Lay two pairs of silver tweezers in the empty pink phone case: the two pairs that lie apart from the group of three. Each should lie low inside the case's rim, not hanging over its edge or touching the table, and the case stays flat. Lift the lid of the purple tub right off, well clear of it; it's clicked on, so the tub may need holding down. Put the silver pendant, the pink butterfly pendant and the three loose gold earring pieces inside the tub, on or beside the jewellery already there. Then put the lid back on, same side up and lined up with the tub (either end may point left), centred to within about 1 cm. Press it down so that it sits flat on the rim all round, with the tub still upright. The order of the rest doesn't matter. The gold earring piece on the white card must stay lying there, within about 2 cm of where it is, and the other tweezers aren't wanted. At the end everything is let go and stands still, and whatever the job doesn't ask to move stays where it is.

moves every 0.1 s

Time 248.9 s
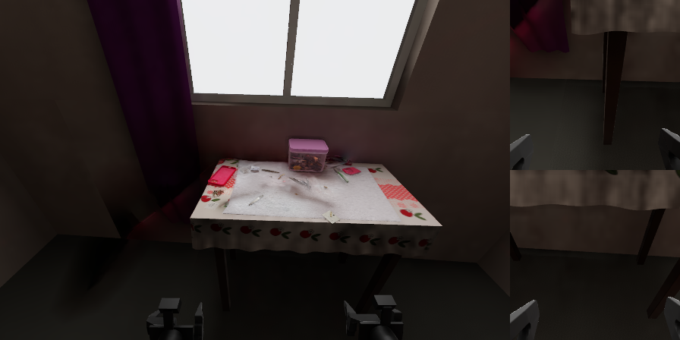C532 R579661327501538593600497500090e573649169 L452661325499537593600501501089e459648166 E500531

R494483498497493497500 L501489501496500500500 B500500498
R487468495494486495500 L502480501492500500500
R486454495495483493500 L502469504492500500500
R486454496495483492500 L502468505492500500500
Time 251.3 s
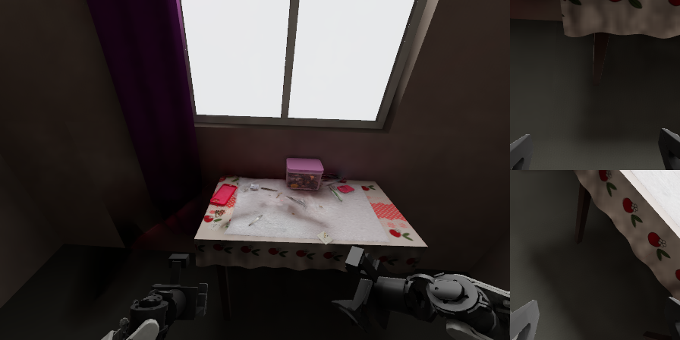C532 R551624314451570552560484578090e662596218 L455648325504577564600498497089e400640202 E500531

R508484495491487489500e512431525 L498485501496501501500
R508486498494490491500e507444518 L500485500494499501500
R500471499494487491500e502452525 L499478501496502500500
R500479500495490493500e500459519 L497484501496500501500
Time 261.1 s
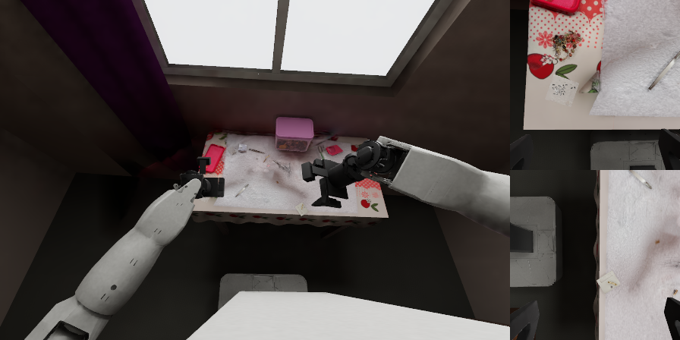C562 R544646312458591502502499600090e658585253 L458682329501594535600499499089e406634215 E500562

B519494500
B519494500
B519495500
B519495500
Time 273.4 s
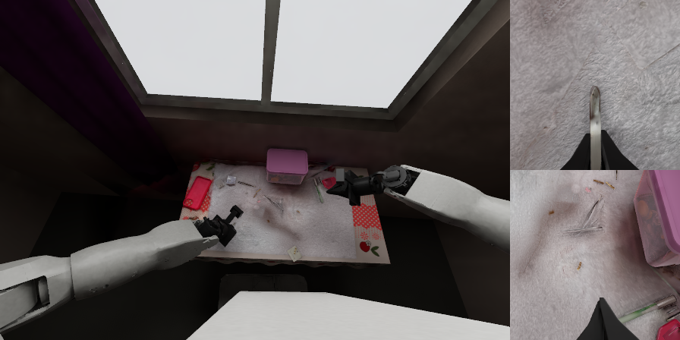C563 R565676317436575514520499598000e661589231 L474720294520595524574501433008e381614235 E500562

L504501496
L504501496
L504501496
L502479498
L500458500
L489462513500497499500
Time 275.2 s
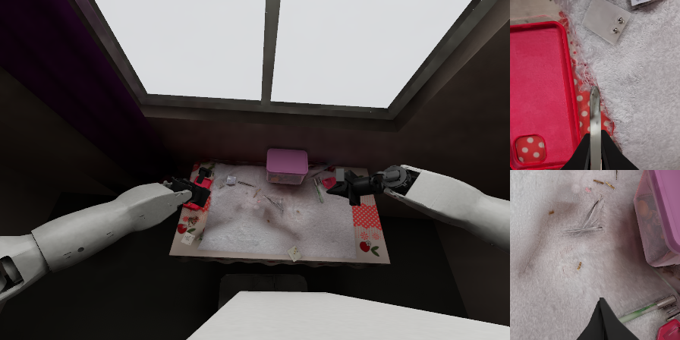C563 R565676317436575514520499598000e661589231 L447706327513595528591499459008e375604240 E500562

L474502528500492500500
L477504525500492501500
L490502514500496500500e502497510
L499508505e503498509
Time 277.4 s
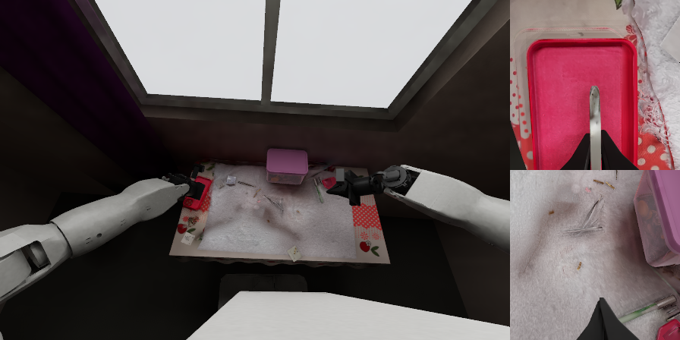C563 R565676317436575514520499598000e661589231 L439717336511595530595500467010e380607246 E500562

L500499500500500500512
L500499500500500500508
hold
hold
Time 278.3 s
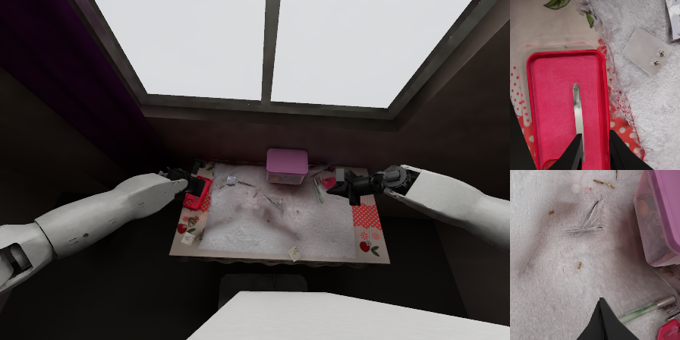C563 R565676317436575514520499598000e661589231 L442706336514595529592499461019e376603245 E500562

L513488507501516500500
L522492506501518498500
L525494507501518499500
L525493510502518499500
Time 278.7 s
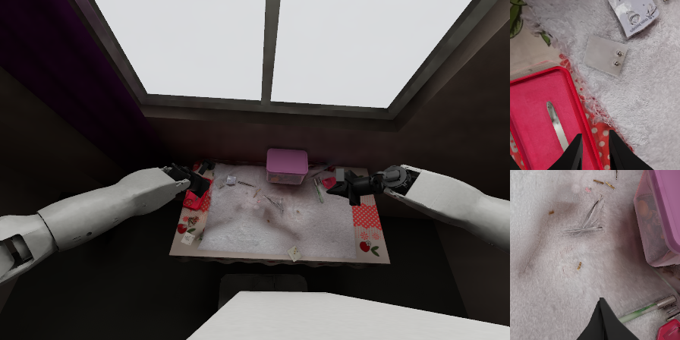C563 R565676317436575514520499598000e661589231 L449705335521595525581497441019e377601249 E500562

L525493512502518498500
L524493513502517498500
L523493512502517499500
L525493511502518499500e509492524
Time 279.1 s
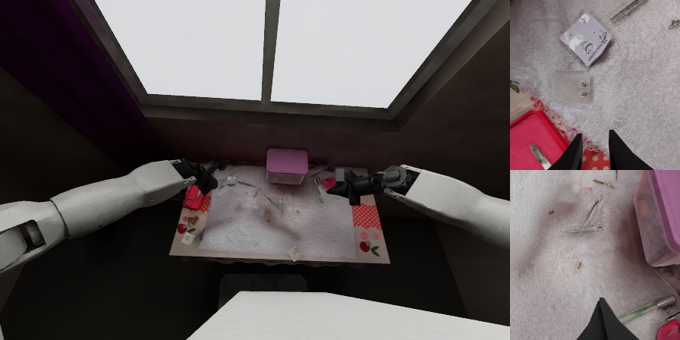C563 R565676317436575514520499598000e661589231 L460705337530594518559496420019e380600257 E500562

L526493511502518498500
L526491514503518498500
L525492514503518498500
L525493512502517498500
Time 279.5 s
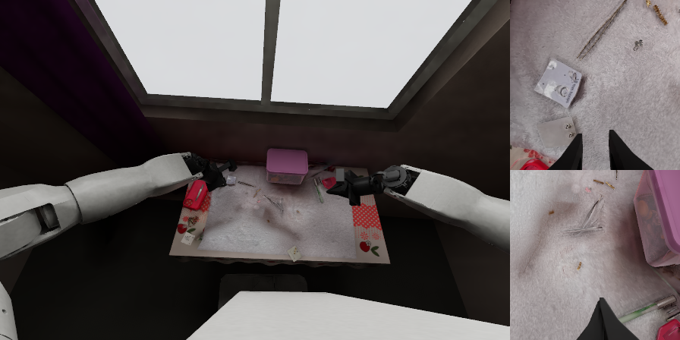C563 R565676317436575514520499598000e661589231 L469704339536593511536497407019e385598265 E500562

L526494510502517499500
L526494510502518499500e517506514
L527493510502518498500e518509512
L526497507502517497500
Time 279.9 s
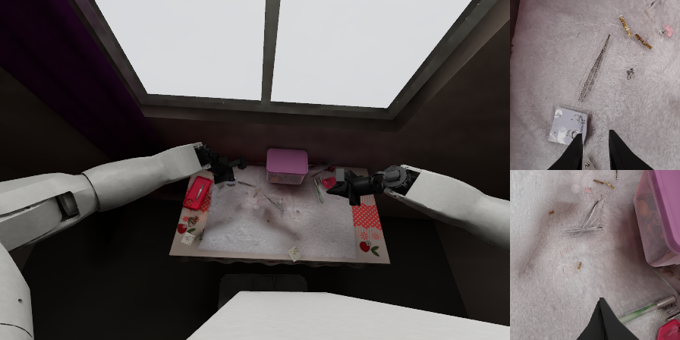C563 R565676317436575514520499598000e661589231 L479702342540591504510499401019e391599272 E500562

L525502500500518498500
L525498506501519499500
L525495511502518499500e522508514
L524495513503518498500e522511511
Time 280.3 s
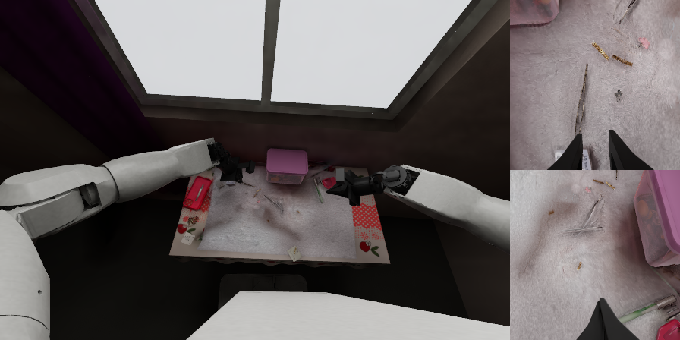C563 R565676317436575514520499598000e661589231 L488702344541591494483501401019e399601277 E500562

L516509504501510498500
L506521494498503500500
L503518496
L502512501
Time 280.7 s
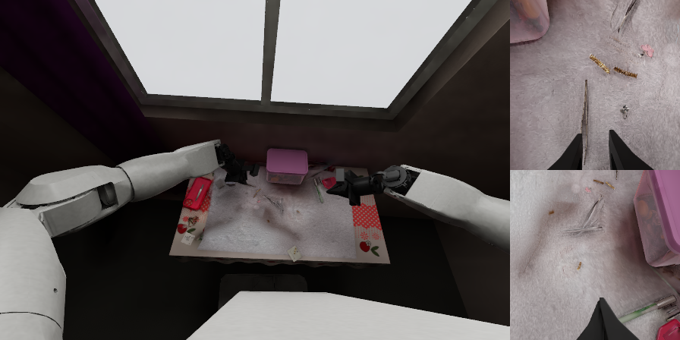C563 R565676317436575514520499598000e661589231 L491708342541591489477499403019e404605279 E500562

L503508502e507510496
L504507502e507510495
L505508497
L503510495
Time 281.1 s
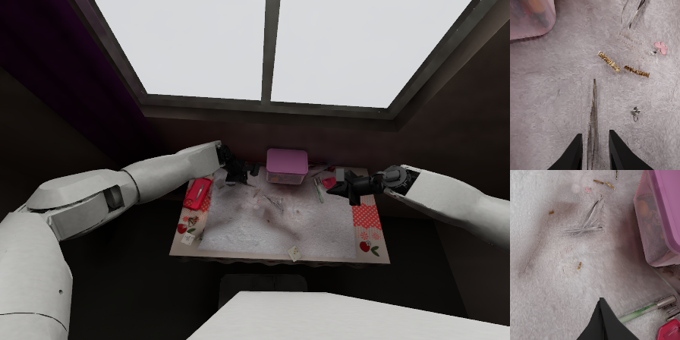C563 R565676317436575514520499598000e661589231 L491711344541591491477500403019e406608277 E500562

L502507498
L502504501
L502501501
L502500501
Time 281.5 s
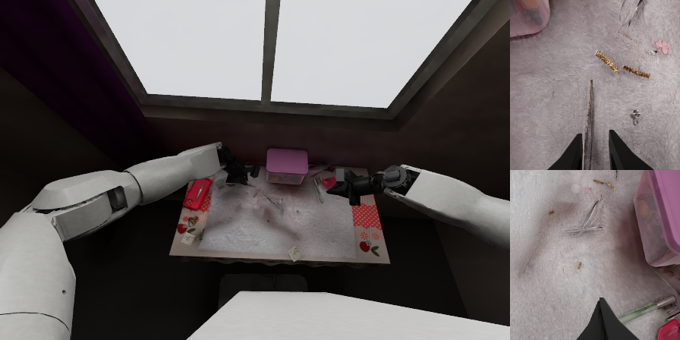C563 R565676317436575514520499598000e661589231 L491713343541590490477500403019e407609277 E500562

hold
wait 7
L502500501500503500509
L504502503500506500509
L504501504500505500505
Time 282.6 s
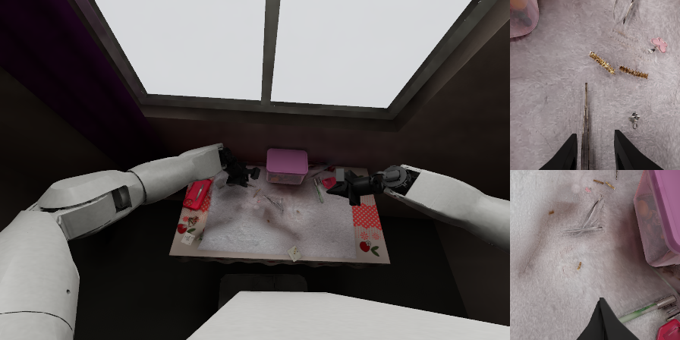C563 R565676317436575514520499598000e661589231 L492715343541590488473499404026e409610278 E500562

L504500505
L501502504
L499502503
L499503502
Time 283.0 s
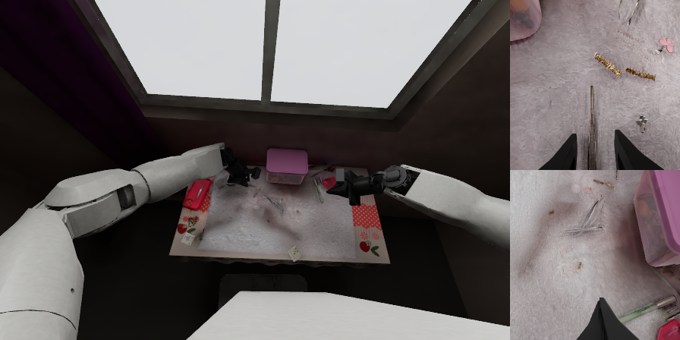C563 R565676317436575514520499598000e661589231 L493716344541590488472500404027e411611279 E500562

L500504502e504506496
L500504501e504506496
L501506497
L501505497
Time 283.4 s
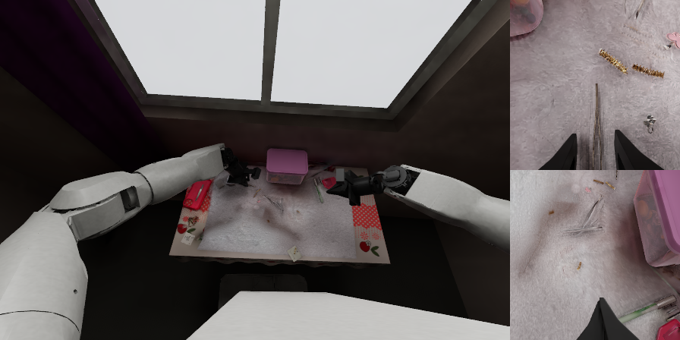C563 R565676317436575514520499598000e661589231 L493718345541590488472500404027e412612278 E500562

L500503499
L501501501
L500502500
L500503500
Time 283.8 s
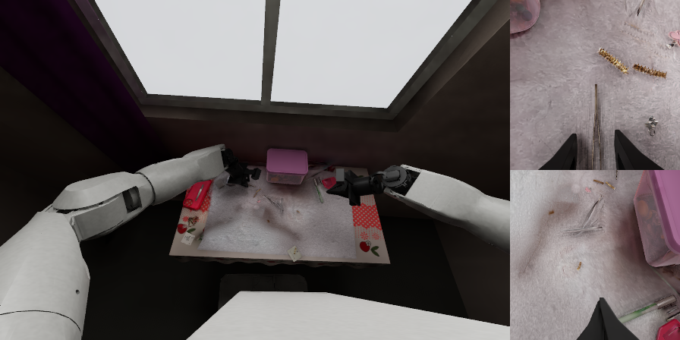C563 R565676317436575514520499598000e661589231 L493719344541590488472500404027e413613278 E500562

L500503500
L500503499
L501502500
L501503500
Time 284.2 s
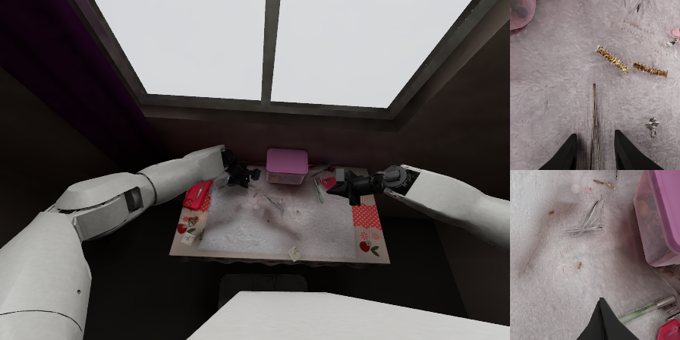C563 R565676317436575514520499598000e661589231 L492720344541590487471499404027e414614278 E500562

L500500500
L500500500
L499500500
L499499500
L499498499
L499498499
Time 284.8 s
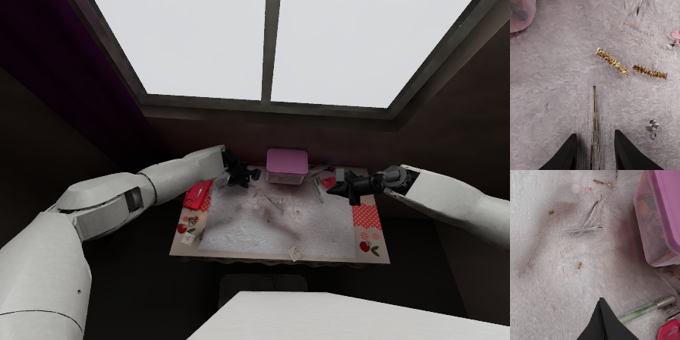C563 R565676317436575514520499598000e661589231 L493720344541590487471500404027e414614278 E500562

L499498500
L497499501
L497499501
L498499501
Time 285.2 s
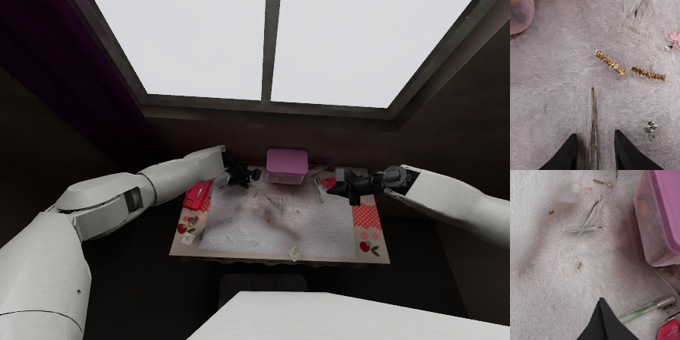C563 R565676317436575514520499598000e661589231 L493720344541590487471500404027e414614278 E500562

L499500501500500500495
L500501500500500500495
L500501500500500500492
L500500499499500500492
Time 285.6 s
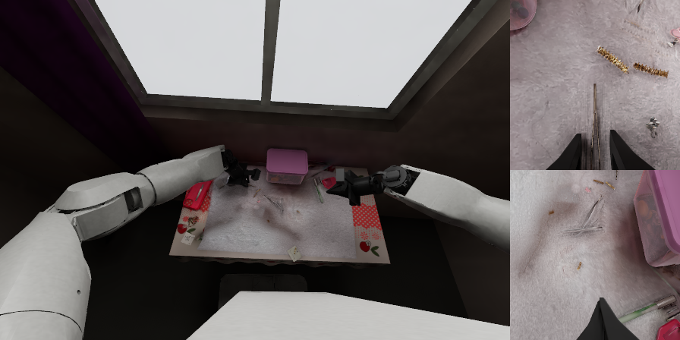C563 R565676317436575514520499598000e661589231 L492720344542590488471500404018e414614278 E500562

L500500499499501500492
L500500499499501500493
L500500498499500500494
L500500497499500500495
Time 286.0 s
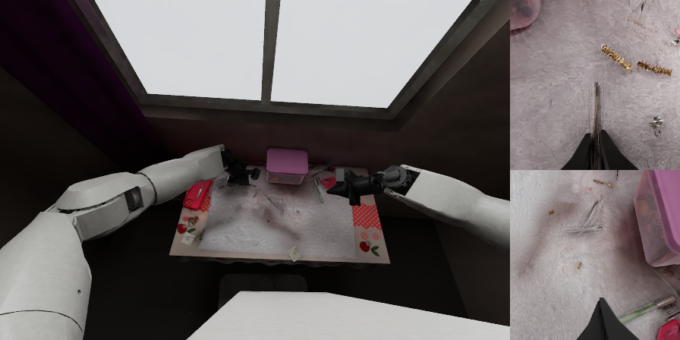C563 R565676317436575514520499598000e661589231 L492720345542590488471500404007e414614278 E500562

L500500498500500500495
L500500498500500500495
L500500498500500500495
L501500498500500500495
L501500498500500500506
hold
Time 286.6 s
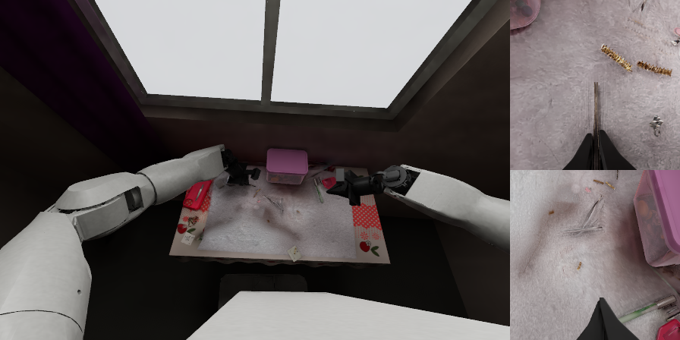C563 R565676317436575514520499598000e661589231 L492720345542590488472500404006e413613278 E500562

L497478498
L493455498
L484459504501492500500
L475472515503482500500
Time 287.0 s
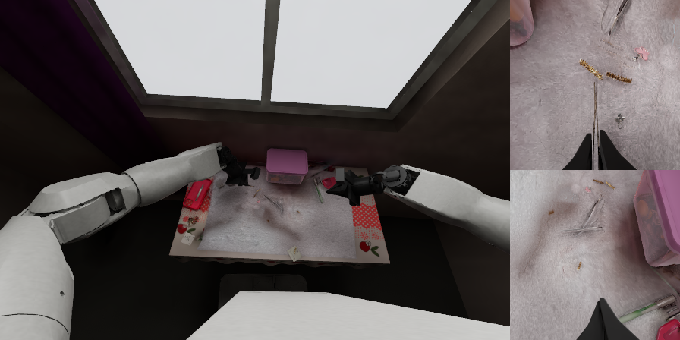C563 R565676317436575514520499598000e661589231 L490710342542590489478499403006e405610275 E500562

L471487509502479500500
L471495498500481500500
L470499494499481500500
L470496498500480500500e479502472
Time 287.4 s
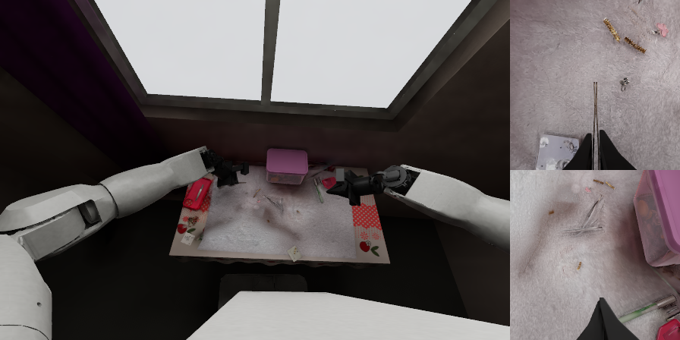C563 R565676317436575514520499598000e661589231 L480708342543590501506498400006e395609267 E500562

L470493502501480500500e480502472
L470495499501480500500
L471498495500481500500
L470497496500481501500
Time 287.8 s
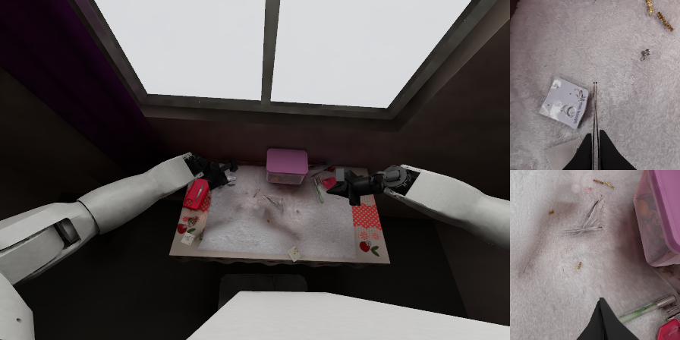C563 R565676317436575514520499598000e661589231 L469707341541590514534499406006e388610256 E500562

L470495499500480501500
L471494500501480500500
L471496499501481500500
L471498496500481500500
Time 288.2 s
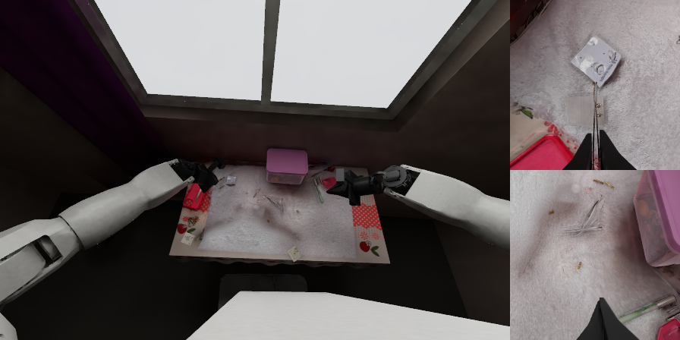C563 R565676317436575514520499598000e661589231 L460706342536590524556499417006e383610248 E500562

L471497497500481500500
L471496498500481500500
L471496498500481501500
L471496497500481501500
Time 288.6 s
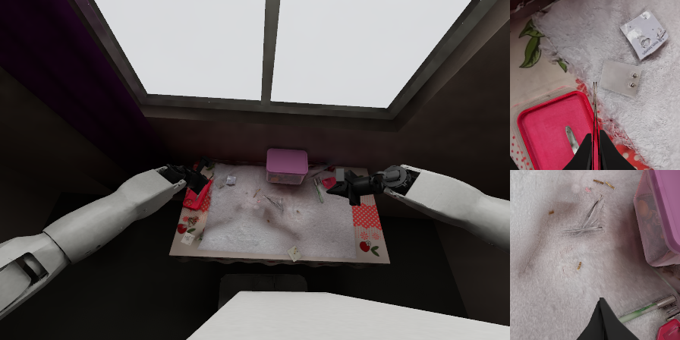C563 R565676317436575514520499598000e661589231 L448706341528590533577499436006e380611240 E500562

L472497496500481500500
L472497496500481500500
L474502496500481501500
L478505497500482500500
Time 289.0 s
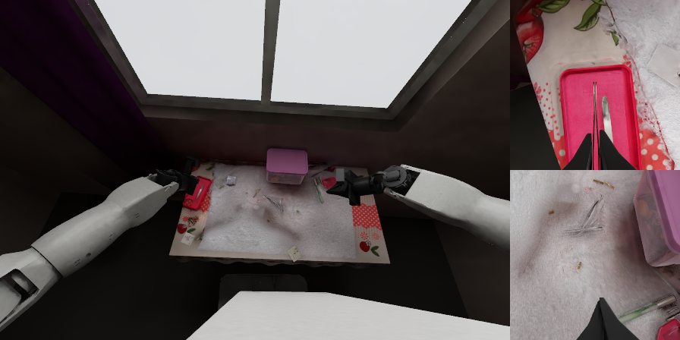C563 R565676317436575514520499598000e661589231 L435706340516590540593500463006e379613231 E500562

L488513499500490500500
L498517501500497499500
L500515504
L499508507
